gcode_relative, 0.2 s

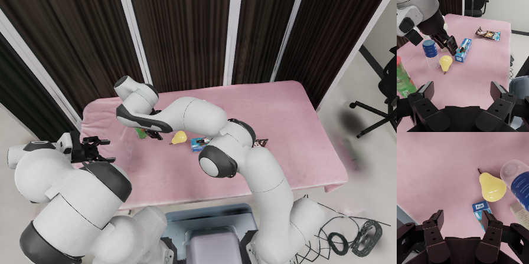R 508 186 191, -14 -36 -92, 93 -36 0, 58. L 366 382 289, 32 -78 -53, -93 -38 1, 85. Camera -140 29 1135, 56 -1 -83, -7 -100 -3

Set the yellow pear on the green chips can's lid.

T1 G91 G1 X1.8 Y0.2 Z-4.3 A-0.1 B0.2 C8.1 S58.0
T2 G91 G1 X0.0 Y0.0 Z0.0 A0.0 B0.0 C0.0 S85.0
